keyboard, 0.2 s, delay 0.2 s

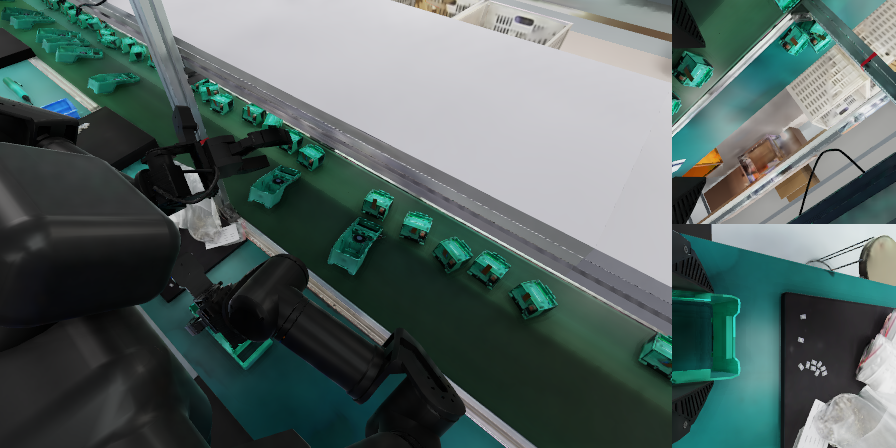R -278 726 334, -44 81 38, 65 0 76, 79. L -110 476 584, 74 33 59, 57 -77 -28, 108. Camera 764, 0 78 62, 100 0 0

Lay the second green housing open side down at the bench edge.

R> d1 w1 z28
